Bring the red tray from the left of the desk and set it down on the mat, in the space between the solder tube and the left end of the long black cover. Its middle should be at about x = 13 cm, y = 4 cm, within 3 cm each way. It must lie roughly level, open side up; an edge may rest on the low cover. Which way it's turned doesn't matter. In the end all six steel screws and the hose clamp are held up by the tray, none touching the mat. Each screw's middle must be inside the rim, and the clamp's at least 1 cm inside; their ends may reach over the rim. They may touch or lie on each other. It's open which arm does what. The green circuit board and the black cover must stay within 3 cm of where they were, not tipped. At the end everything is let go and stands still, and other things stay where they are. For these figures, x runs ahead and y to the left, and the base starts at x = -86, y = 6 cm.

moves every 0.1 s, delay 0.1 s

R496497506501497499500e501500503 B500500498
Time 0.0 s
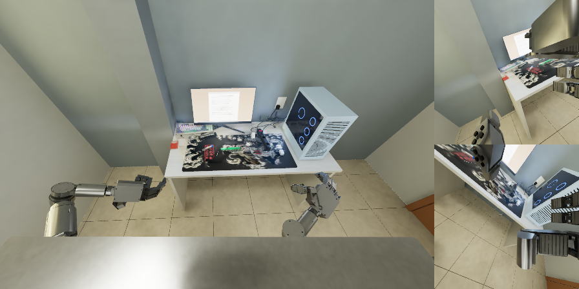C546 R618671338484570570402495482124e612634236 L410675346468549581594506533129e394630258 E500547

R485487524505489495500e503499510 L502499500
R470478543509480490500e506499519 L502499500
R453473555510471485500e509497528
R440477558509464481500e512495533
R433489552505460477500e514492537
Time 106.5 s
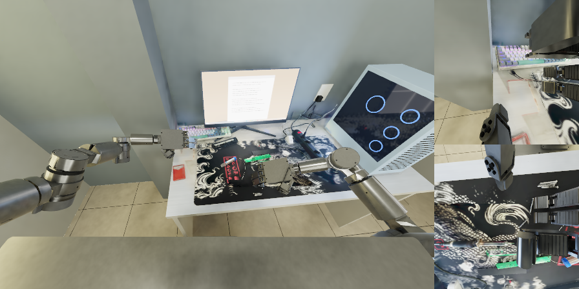C546 R571659336529596506580480443059e633615269 L455651388478590538582496557088e405582306 E500547

R507501498503501500500
R506502498503500500500
R506501498
R505501498502500500500
R504500499
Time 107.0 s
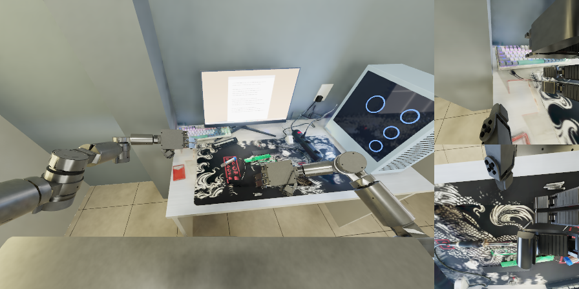C546 R574660335529595511580483442059e635616265 L455651388478590538582496557088e405582306 E500547

R503501499
R503501500502500500500
R503501499
R503501499
R503501500501500500500
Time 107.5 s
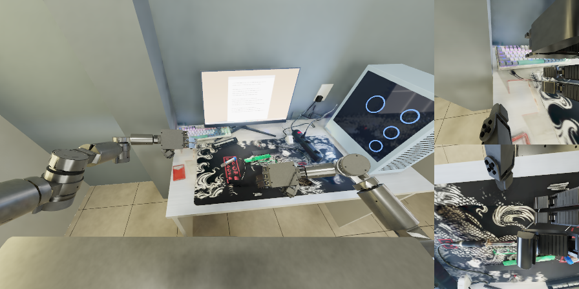C546 R576660335529595513580484442059e636616263 L455651388478590538582496557088e405582306 E500547

R503501499
R502501499501500500500
R502501499
R502501499502500500500
R502501500
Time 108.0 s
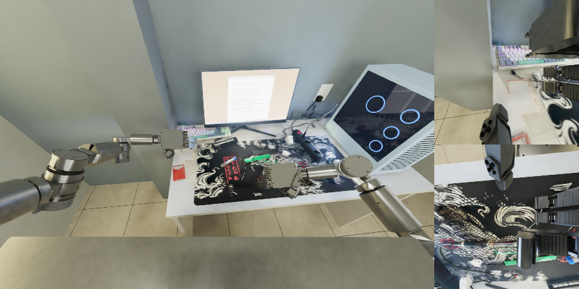C546 R577660334529595515580485441059e637617262 L455651388478590538582496557088e405582306 E500547

R502501499
R503501499
R503501499501500500500
R502501500
R502501500501500500500
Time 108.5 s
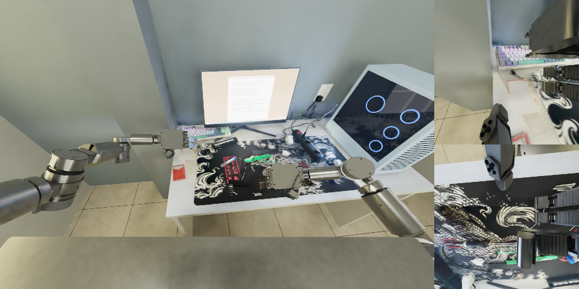C546 R578661334529594516580486441059e637617260 L455651388478590538582496557088e405582306 E500547

hold
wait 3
R500501500
R500502500
R500502500
R500502500
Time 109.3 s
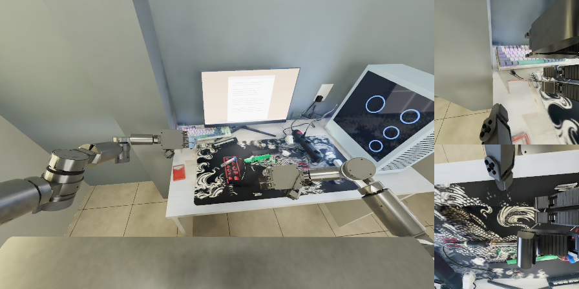C546 R579661334529594517580487441059e637617260 L455651388478590538582496557088e405582306 E500547

R500503500
R500503500
R500502500
R500502500
R500503500
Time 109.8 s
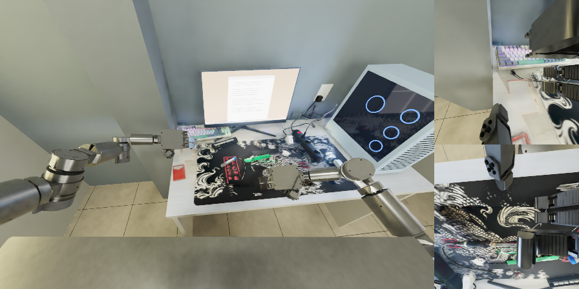C546 R579662334529594518580487441059e637617260 L455651388478590538582496557088e405582306 E500547

R500503500
R500502500
R500500500
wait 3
R496501500
R493501501
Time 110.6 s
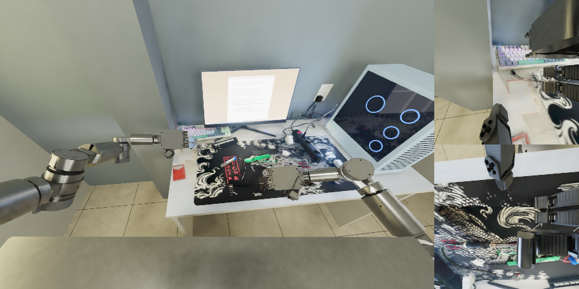C546 R579663334529594518580487441058e637617260 L455651388478590538582496557088e405582306 E500547

R495500501
R495500501
R494501501
R494501501
R495500501
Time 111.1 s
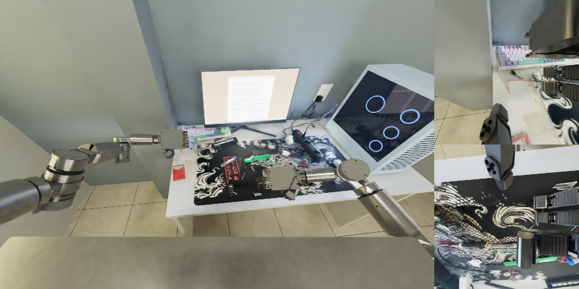C546 R575663334529594518580487441056e636618260 L455651388478590538582496557088e405582306 E500547

R495500502
R496500502
R497500501
R497500502
R497500502
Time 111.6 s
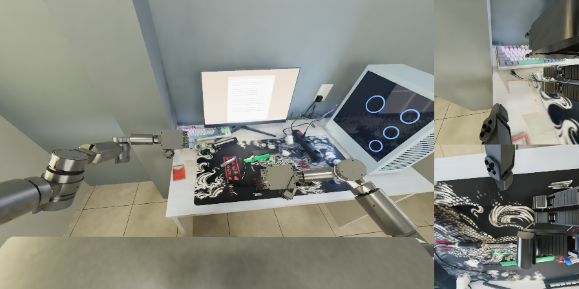C546 R573663335529594517580486441056e635618261 L455651388478590538582496557088e405582306 E500547

R497500502
R497500502
R498500502
R498500501
hold
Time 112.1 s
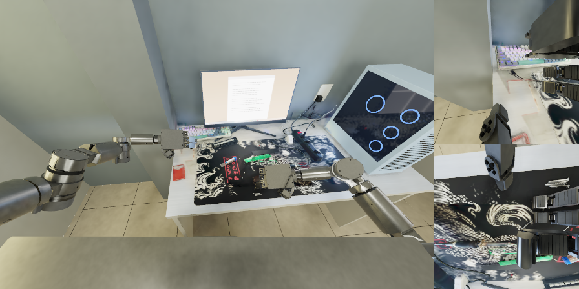C546 R572663336528594517580486441057e634618262 L455651388478590538582496557088e405582306 E500547

R499500502
R499500502
R498500502
R498500502
R498500502
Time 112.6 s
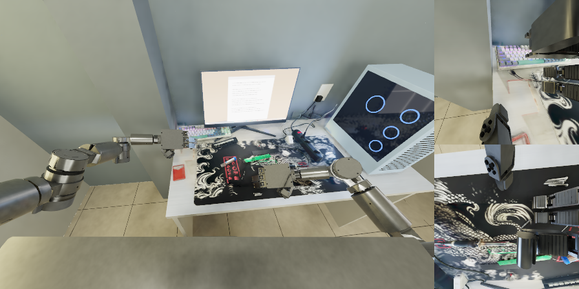C546 R571663336528594517580486441057e633618263 L455651388478590538582496557088e405582306 E500547

R498500502
R498500502
R499500502
hold
hold
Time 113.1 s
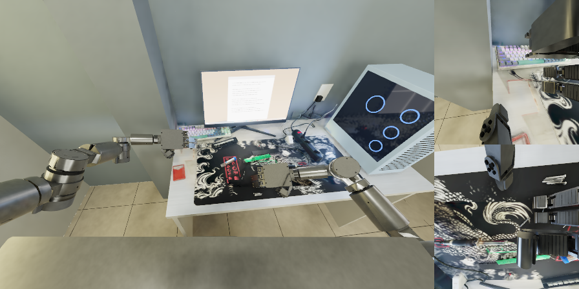C546 R570663337528594517580486441057e633618264 L455651388478590538582496557088e405582306 E500547

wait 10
R502495500
R503489500
R503493503498502500500
R503498507497503500500
R502499508498502500500
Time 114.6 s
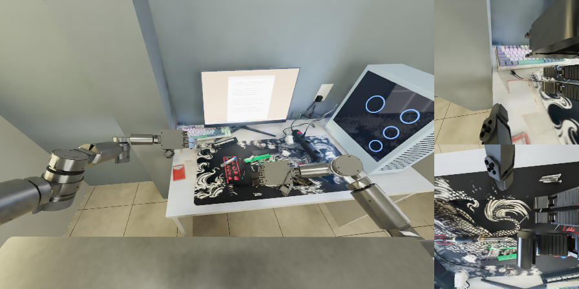C546 R571660339529595515578486440059e633617265 L455651388478590538582496557088e405582306 E500547

R501499508498502500500
R501499507498502501500
R501499506498502501500
R501500505
R501500504499501500500
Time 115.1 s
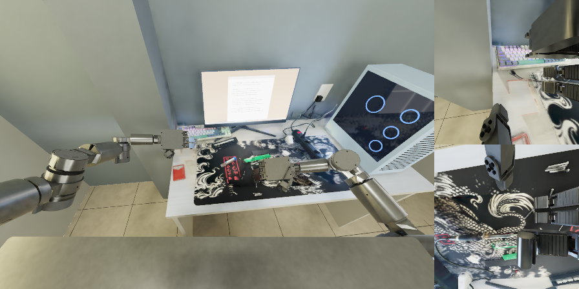C546 R573660342530595511576484438059e632616268 L455651388478590538582496557088e405582306 E500547

R501500503499502500500
R501500504
R500499504499501500500
R500499503498501500500
R500500503
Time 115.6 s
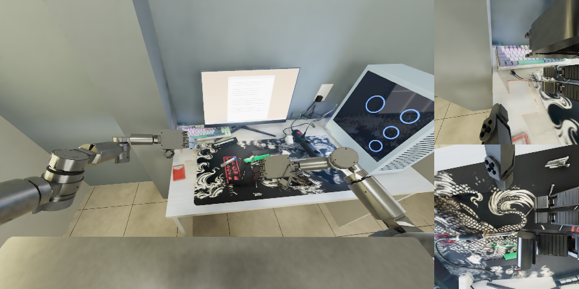C546 R573660344530595508575482436059e632615270 L455651388478590538582496557088e405582306 E500547

R500500503499501500500
R501500502
R500500502
R500500502499501500500
R501500502
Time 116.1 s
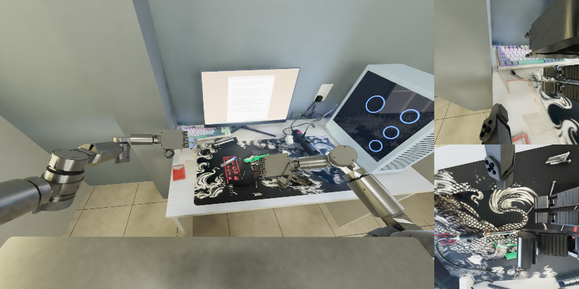C546 R573660346530595507574481435059e631614271 L455651388478590538582496557088e405582306 E500547

R500500502
R500500502499501501500
R500500502
R500500502499501500500
R500499502
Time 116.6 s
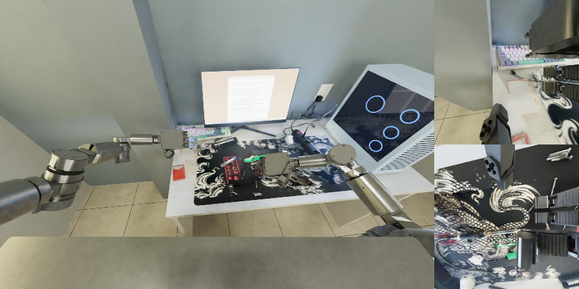C546 R574660347530595505573481434059e631614272 L455651388478590538582496557088e405582306 E500547

R501499502
R500500501
hold
hold
hold
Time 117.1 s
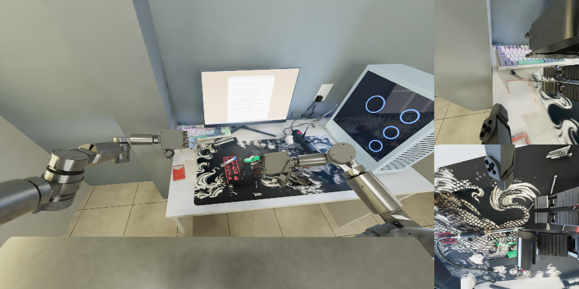C546 R574660348530595505573481434059e631613273 L455651388478590538582496557088e405582306 E500547

R497501497499496500500
R494501495498492500500
R495500496499495500500
R495499496499495500500
R494501495499493500500
R494500496499493500500
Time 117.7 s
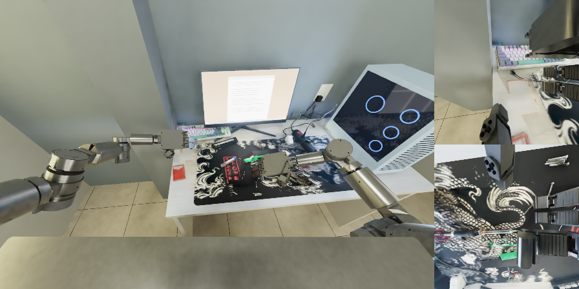C546 R572660346530595506579479442059e630611277 L455651388478590538582496557088e405582306 E500547

R495500496499494500500
R495500496500494500500
R496500496499495500500
R496500497499495500500
R496500498500496500500
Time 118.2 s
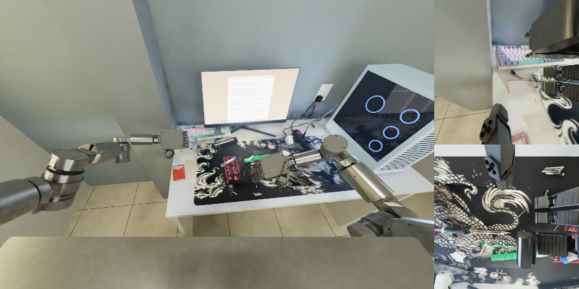C546 R569660344529595509585479452059e629609281 L455651388478590538582496557088e405582306 E500547

R497500497499496500500
R497500497499496500500
R497500498500497500500
R497501498500497500500
R498500498
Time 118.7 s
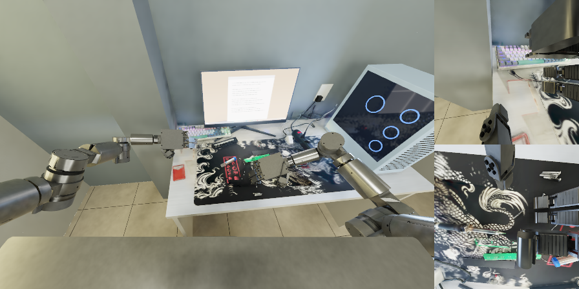C546 R568660343528595510588478458059e628608283 L455651388478590538582496557088e405582306 E500547

R498500498499498501500
R498501499
R498500499500498500500
R498500498500497500500
R498500498499497500500
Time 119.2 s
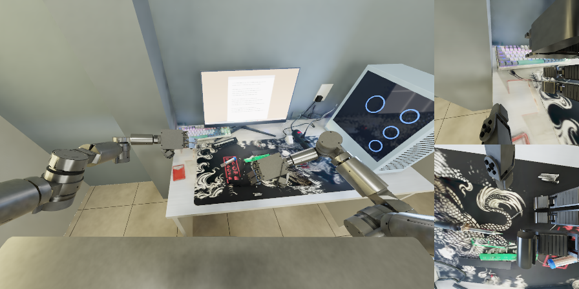C546 R567660342527596511590479461059e627607284 L455651388478590538582496557088e405582306 E500547

R498500498499498500500
R498500498500498500500
R498500498500497500500
R498500498
hold
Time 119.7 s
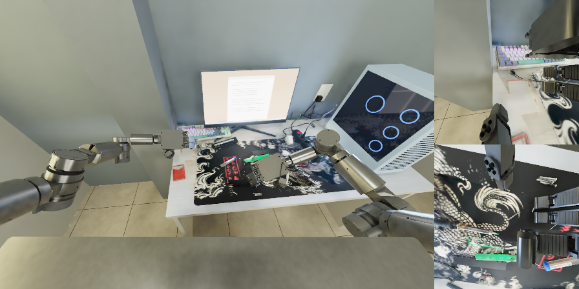C546 R566660341527596511591478465059e626606285 L455651388478590538582496557088e405582306 E500547

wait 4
R499501499
R499502499
R499502498
R499502498
R499502498
hold
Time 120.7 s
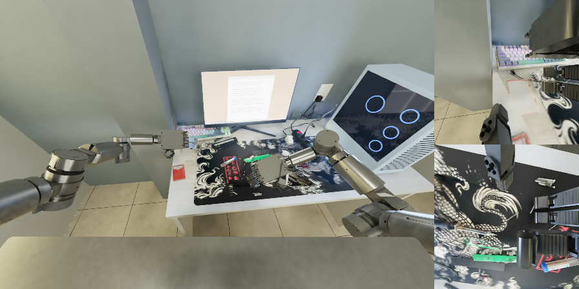C546 R565661340527596511591479466059e626606285 L455651388478590538582496557088e405582306 E500547

R500501499
R500502500
R500503500
R500502500
R500502500
R500502500
R500502499
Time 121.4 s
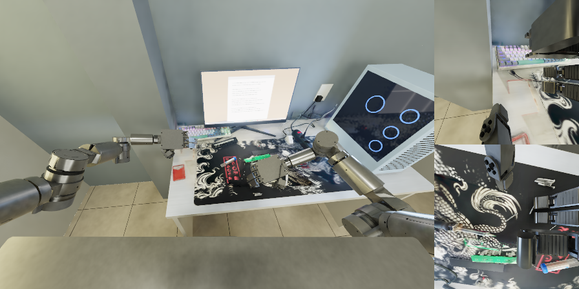C546 R565661340527596511591479466059e626607285 L455651388478590538582496557088e405582306 E500547

R499502499
R499503500
R500503500
R500500500
R500500500
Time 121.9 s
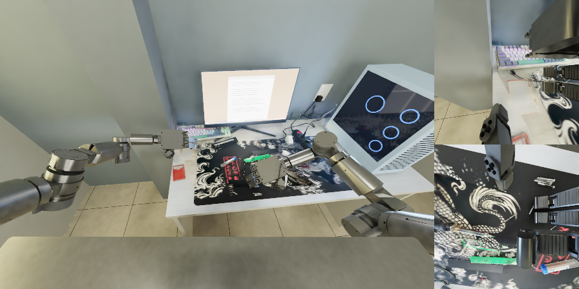C546 R565662340526596511592479466058e626608284 L455651388478590538582496557088e405582306 E500547

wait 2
R500501498500504500500
R499501496500508500500
R498501495500509500500
R499502496500509500500
R499502496500509500500
R499502495500509500500
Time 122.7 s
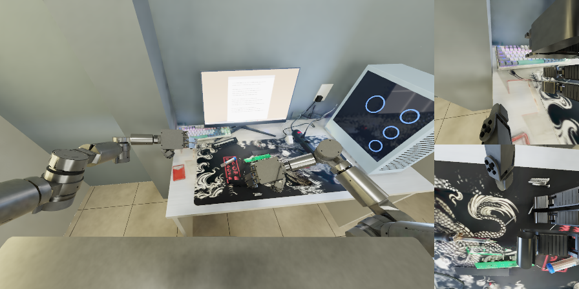C546 R563662338527596507585479452058e627613277 L455651388478590538582496557088e405582306 E500547

R499501495500509500500
R499501496500509499500
R499502496501509499500
R498501496501509500500
R498501495500509500500
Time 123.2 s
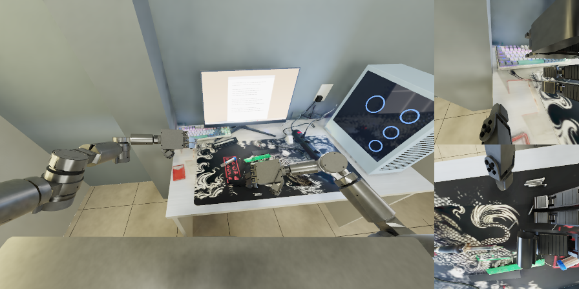C546 R562662336528596503576479439058e628618269 L455651388478590538582496557088e405582306 E500547

R498501495500509500500
R498502496500509500500
R498502496500509500500
R498501496500509500500
R497501496500509500500
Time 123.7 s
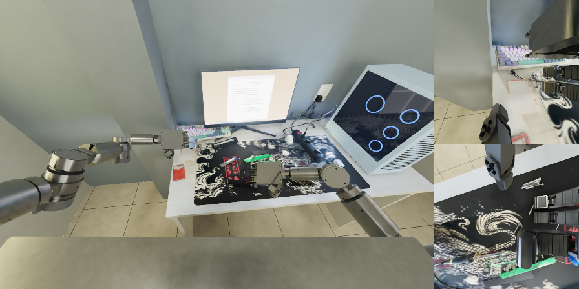C546 R562662334529596497563479426058e625623259 L455651388478590538582496557088e405582306 E500547

R497501495500509500500
R497501495500509500500
R497501496500509500500
R497501496500509499500e489507484
R497501496500509499500e487506483
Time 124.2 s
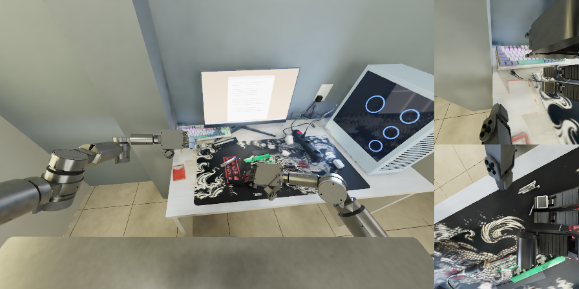C546 R560662332528596493551479417058e619627251 L455651388478590538582496557088e405582306 E500547

R497501496501509500500
R497501496500509500500
R496501496500509500500
R496501496500509500500
R496501496500509500500
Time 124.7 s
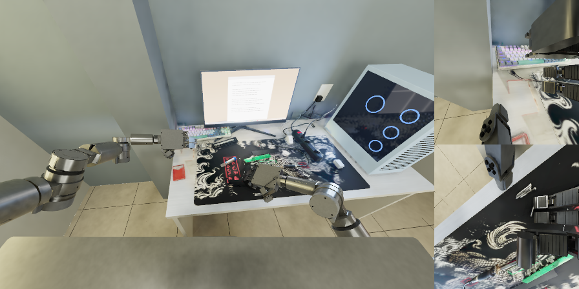C546 R558662330526596489535479409058e609630242 L455651388478590538582496557088e405582306 E500547

R498500497500505500500
R498500497500505500500
R497501498500507500500
R497501498500506500500
R498500498500505500500
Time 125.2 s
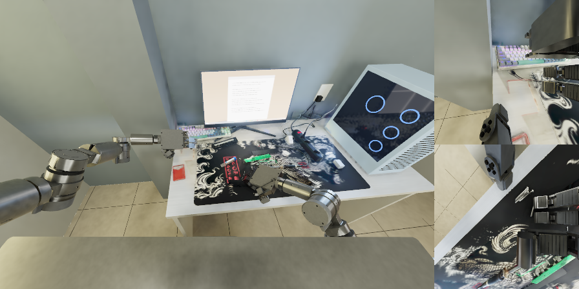C546 R557662329525596486526480405058e600630236 L455651388478590538582496557088e405582306 E500547

R498500498500505500500
R498501498500505500500
R498501498500504500500
R498500498499504500500
R498500498499504501500
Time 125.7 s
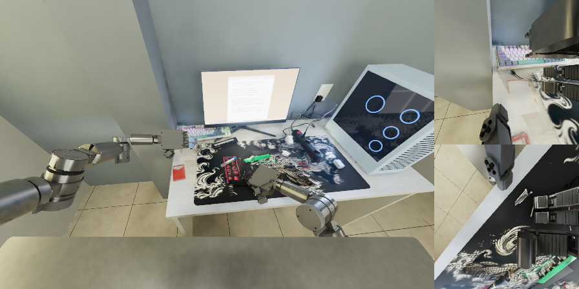C546 R556662328524596484517479404058e593629231 L455651388478590538582496557088e405582306 E500547

R497500498500505501500
R498501498500505500500
R499501499
R498501499500503500500
R498500498500504500500
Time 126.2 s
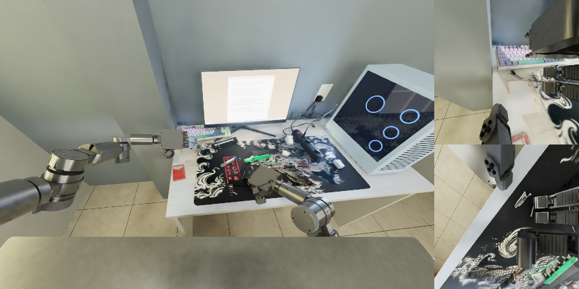C546 R555662328522596482510480403058e587628228 L455651388478590538582496557089e405582306 E500547

R498500498500504500500
R498501498500504500500
R499501499500503500500
hold
hold
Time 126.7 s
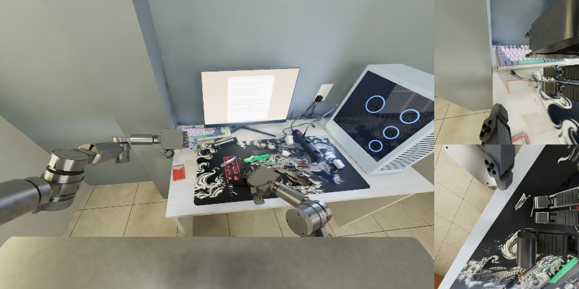C546 R554662327521596481505480402058e582627226 L455651388478590538582496557089e405582306 E500547

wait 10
R500494501
R501489501
R504493505500494500500
R507497509500489500500
R510499511500487500500
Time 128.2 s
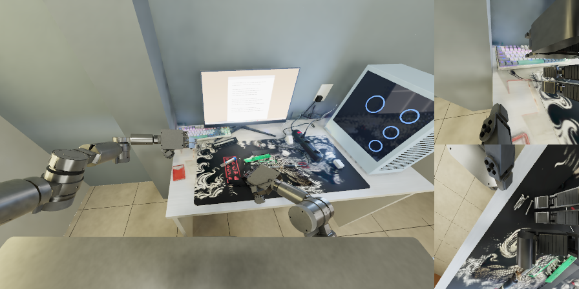C546 R555660328522596481512478403059e587628231 L455651388478590538582496557089e405582306 E500547

R510499511501487500500
R508499510501489500500
R508500510500488500500
R509500511500487499500
R509499510500489499500
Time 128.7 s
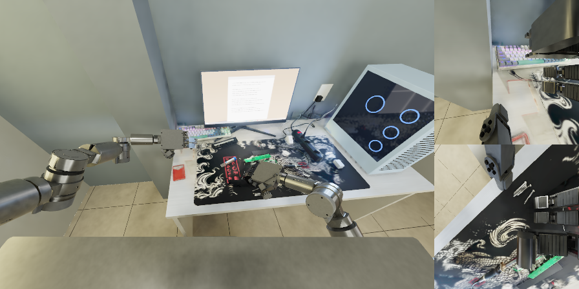C546 R560660334526596488534479408059e607629244 L455651388478590538582496557089e405582306 E500547

R508499510500489500500
R509500511500487500500
R508499510500489500500
R508499510500489501500
R508499510500489501500e528484525
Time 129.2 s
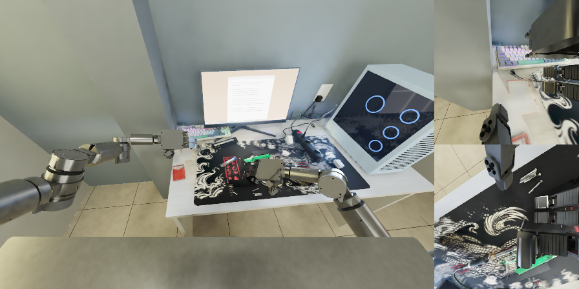C546 R564660338528596493551479417059e621625256 L455651388478590538582496557089e405582306 E500547

R508499509500490500500
R505499506500493500500
R504499505500494500500
R505500506500493500500
R506499507500493500500
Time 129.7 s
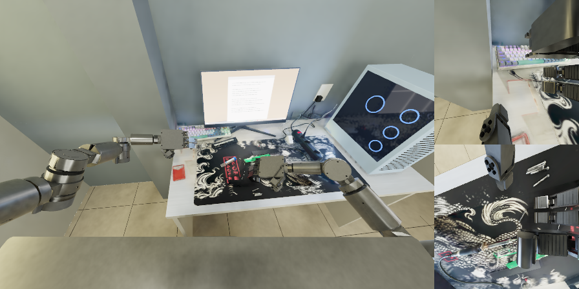C546 R567660342529596498564479426059e629619266 L455651388478590538582496557089e405582306 E500547

R505498506500493500500
R504499505499494500500
R503499505499495500500
R503499505500495500500
R503499504500495501500
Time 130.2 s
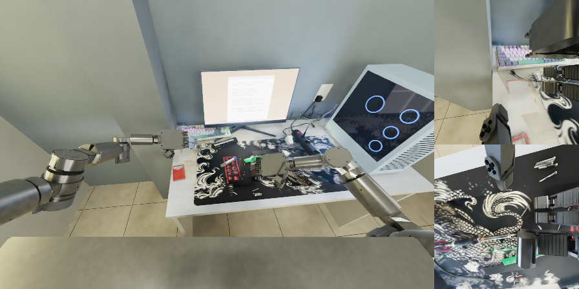C546 R569660345529596501572478434059e631614273 L455651388478590538582496557089e405582306 E500547

R503500503500496501500
R502499503500497500500
R502499503500497500500
R502500503500497500500
R501500503500497500500
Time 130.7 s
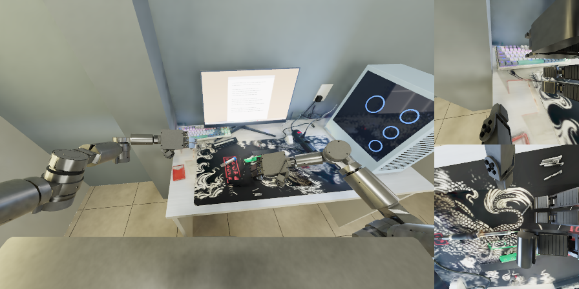C546 R571660346529596502576479439059e631611276 L455651388478590538582496557089e405582306 E500547

R501499503
R501499502500498500500
R502500502
R502500503500498500500
R501500503500497500500
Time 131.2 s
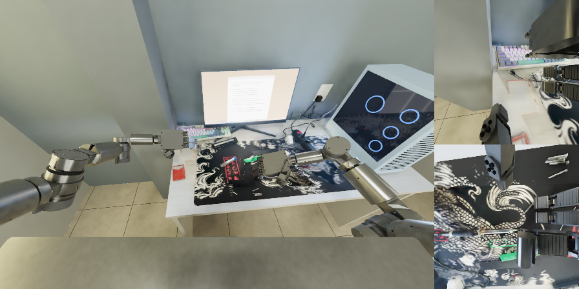C546 R572660347530595503578478442059e631609279 L455651388478590538582496557089e405582306 E500547

R501499502500497500500
R501499502
R501499502500498500500
R501500502500497500500
R501499502
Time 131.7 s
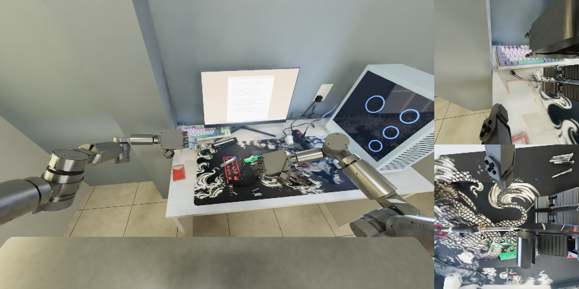C546 R573660348530595505581478445059e631607282 L455651388478590538582496557089e405582306 E500547

R501499501
R500500501
hold
hold
hold
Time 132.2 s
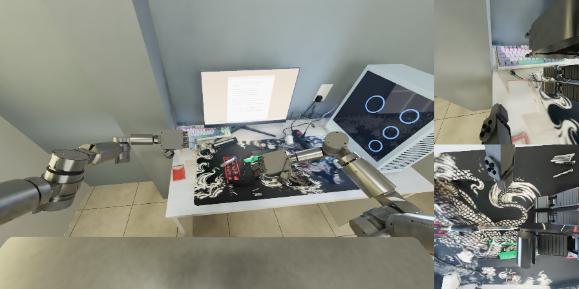C546 R574660349530595505581477446059e631606283 L455651388478590538582496557089e405582306 E500547

R500501501
R500502501
R501502500
R501502500
hold
R500502500
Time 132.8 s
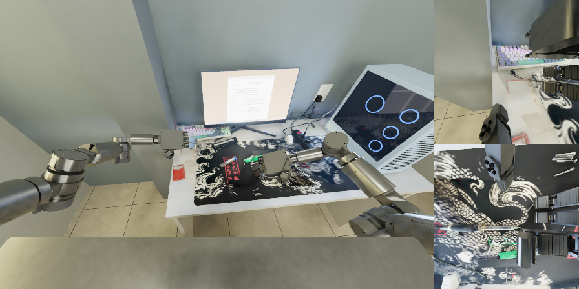C546 R574661349530595505581478446059e630606283 L455651388478590538582496557089e405582306 E500547

R500502500
R500502500
R500503500
R500503501
R500500500
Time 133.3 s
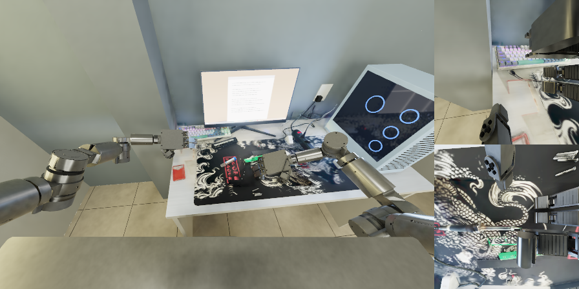C546 R574662349529596505581478446059e630607282 L455651388478590538582496557089e405582306 E500547

R500500500
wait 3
R497501497500504500500
R495502494500507500500
R495504492501508500500
R495505492501509500500
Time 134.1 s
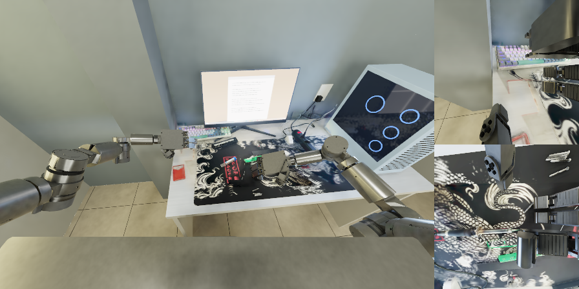C546 R571662347529596503578479441059e630610279 L455651388478590538582496557089e405582306 E500547

R496505492500509500500
R496504493500508500500
R495504493500508500500
R495503493500509500500
R495502492500509500500
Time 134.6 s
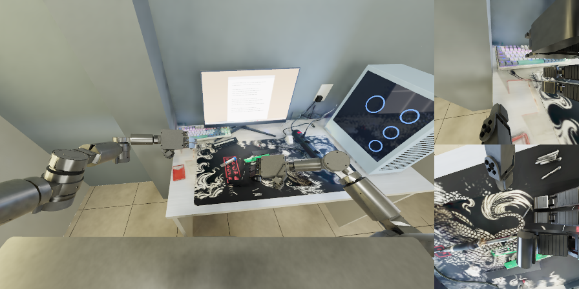C546 R569663344528596499567479429058e631616269 L455651388478590538582496557089e405582306 E500547

R494503492500508500500
R494503492500508499500
R494501493500509499500
R493501493500509500500
R493501492500508500500
